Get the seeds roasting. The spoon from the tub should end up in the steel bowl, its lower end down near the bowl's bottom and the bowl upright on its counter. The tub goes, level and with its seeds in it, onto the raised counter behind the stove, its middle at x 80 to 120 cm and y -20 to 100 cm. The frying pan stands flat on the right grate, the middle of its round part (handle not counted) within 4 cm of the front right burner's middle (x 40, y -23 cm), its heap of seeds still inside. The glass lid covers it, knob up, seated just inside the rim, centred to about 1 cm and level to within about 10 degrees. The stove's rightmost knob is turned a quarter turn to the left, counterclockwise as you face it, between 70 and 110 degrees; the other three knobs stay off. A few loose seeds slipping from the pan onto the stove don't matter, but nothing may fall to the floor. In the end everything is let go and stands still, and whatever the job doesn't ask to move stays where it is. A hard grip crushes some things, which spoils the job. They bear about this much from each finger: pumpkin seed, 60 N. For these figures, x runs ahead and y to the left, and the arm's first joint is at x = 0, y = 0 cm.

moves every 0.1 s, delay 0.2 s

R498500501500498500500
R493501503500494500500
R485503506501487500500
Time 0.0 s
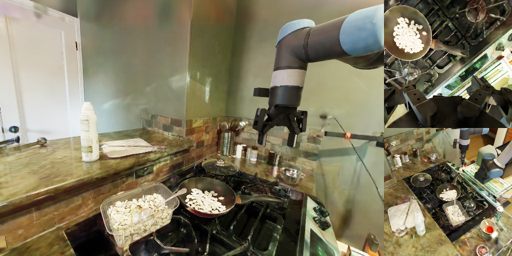C511 R563529353500600499598500518085

R476505508502480500500
R468507509502473500500
R460510509503467500500
R452513508503462499500
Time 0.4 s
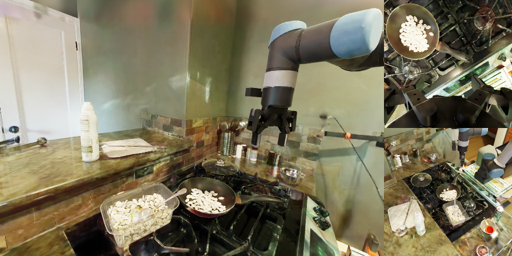C511 R557530356500600500594500535085

R445516506504459499500
R439519502503456499500
R435523497504454499500
R432526490504453499500
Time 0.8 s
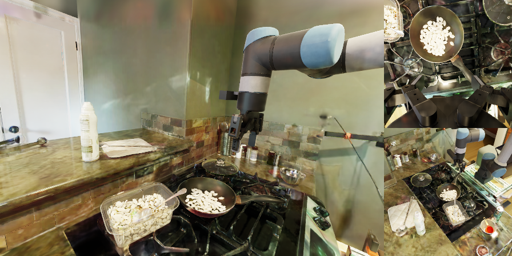C511 R539534358499600504568497573085

R430529484505453498500
R431531478504453498500
R433533474505454498500
R437533469504456499500
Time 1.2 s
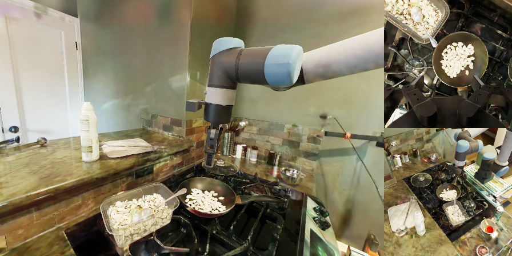C511 R515543354496600509517492598085

R443533467505460499500
R449531466504464498500
R457528467504469498500
R466524471503474498500
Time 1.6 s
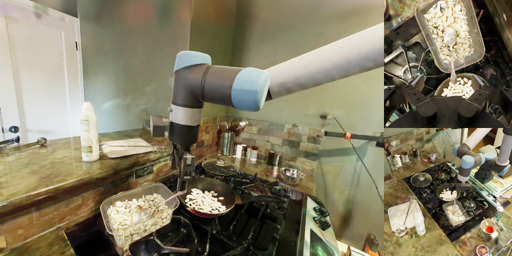C511 R493554343492599511464487592085

R476519477502481499500
R486513486502488499500
R494506493501495500500
R499503497
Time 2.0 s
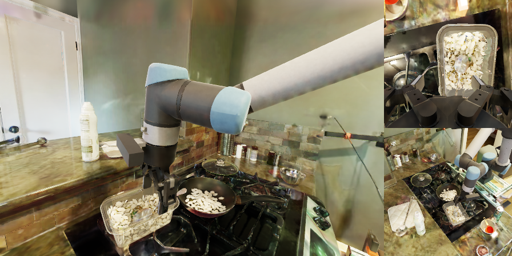C511 R481562333490599512438484577085

R500502499
R501502499
R501502499
R501502499
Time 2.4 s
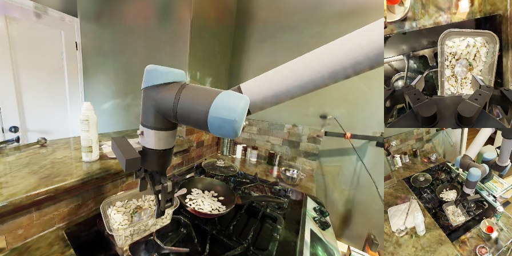C511 R480563332489599513436483575085

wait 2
R501507500500500499460
R501513500500501499460
R501513501500501500460
R501513500500501500460
R501514500500500500476
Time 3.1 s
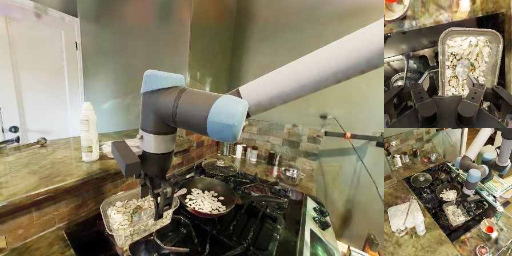C511 R480565332490599513436484575060

R501517500500500500484
R500518501500500500495
R500512501
R500506501
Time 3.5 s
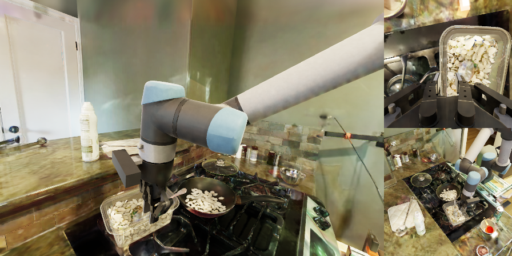C511 R480571332489599513437483576028

hold
hold
hold
R501500500500500500472
R501500500500500500472
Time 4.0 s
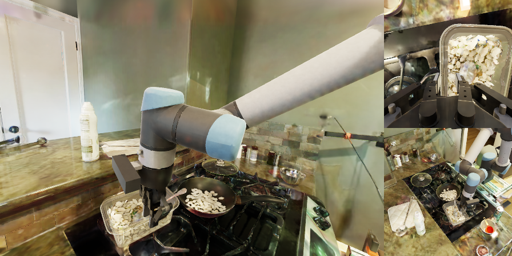C511 R480572332490599513437484576028

R500499500500500500473
R499498501500500500489
R500487501
R500476500
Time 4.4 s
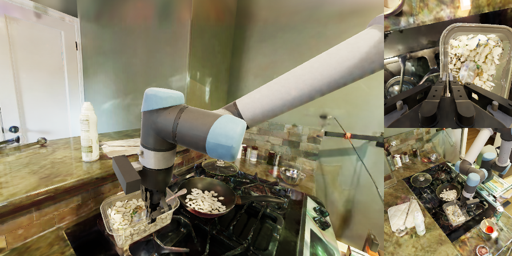C511 R480573332490599513437484576003

R500457503
R501447506
R507446522
R513453535
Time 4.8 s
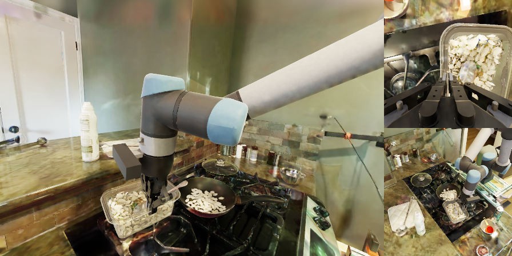C511 R481564332491599512437484576003

R517460545
R518460545
R518461545
R518460546
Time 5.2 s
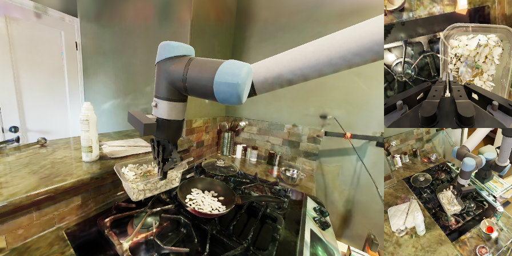C511 R485548344491599512437484576003

R518460546
R518460545
R518460545
R518460545
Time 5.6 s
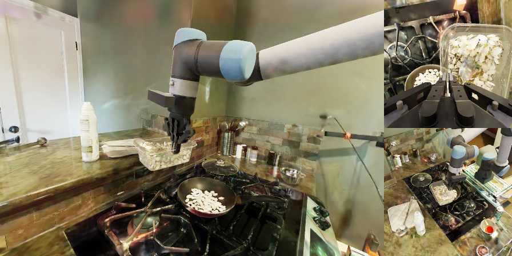C511 R492535361491599512437484576003

R511473529
R505486513
R499497500
R499497499
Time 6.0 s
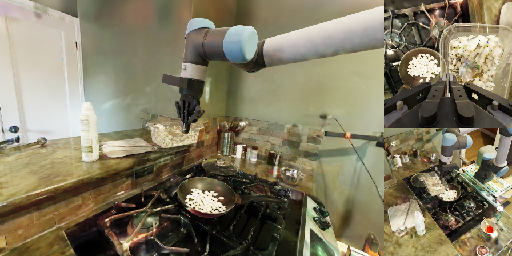C511 R497525374490599512437484576003

R499497499
R499497499
R499498499
R499498500
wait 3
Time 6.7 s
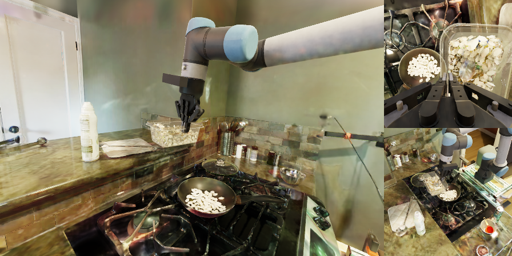C511 R497524374490599513437484576003

hold
R499499502500502500497
R493498511499506500497
R486497524499512500497
R478498539498519499497
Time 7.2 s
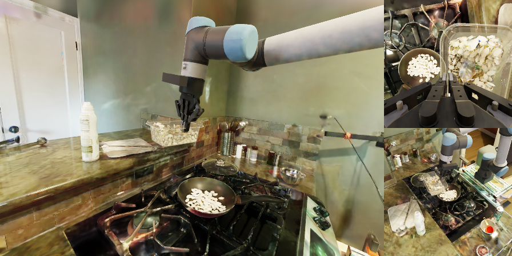C511 R496524375490599513438484577003

R474500550499525499497
R471504559498529499497
R470508564499532499497
R470513568499534499497
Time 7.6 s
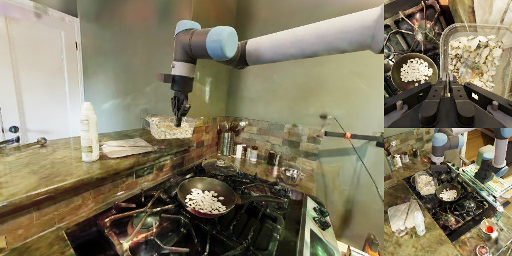C511 R488522388493599513457485589003

R472518568500535499497
R476523567500535499497
R480526563500534499497
R485528558500532499497
